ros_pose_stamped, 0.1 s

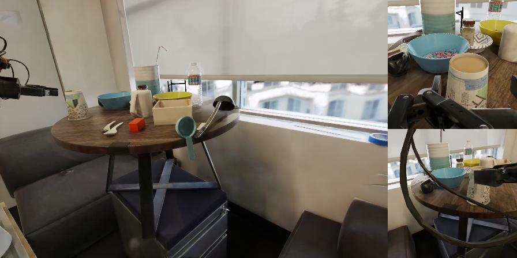R 351 262 116, 92 -31 -23, -32 -95 0, 88. Camera 70 -618 206, 74 58 -34, 60 -80 -5
pose: {position: {x: 0.3514, y: 0.2621, z: 0.1156}, orientation: {x: 0.775, y: -0.128, z: 0.611, w: 0.099}}
gripper: {position: 0.0877}

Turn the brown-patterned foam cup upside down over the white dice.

pose: {position: {x: 0.3498, y: 0.2614, z: 0.1138}, orientation: {x: 0.777, y: -0.128, z: 0.609, w: 0.101}}
gripper: {position: 0.0879}
